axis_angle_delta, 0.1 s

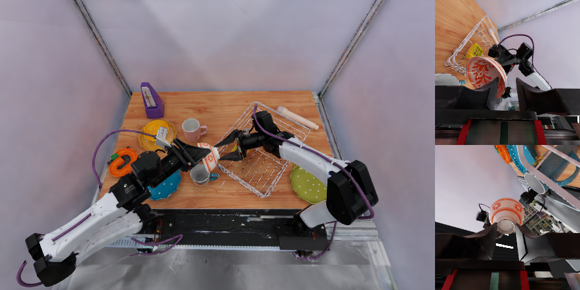R 227 19 229, -7 93 -35, -67 -31 -68, 47. L 192 73 287, 73 -67 -14, -15 -34 93, 43. Camera -113 11 855, 51 3 -86, 2 -100 -2

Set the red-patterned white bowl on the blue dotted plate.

right position: 0.0 0.0 0.0; rotation: 0.23 -0.96 0.18 0.3; gripper: 0.2
left position: 0.0 0.0 -0.2; gripper: 0.0
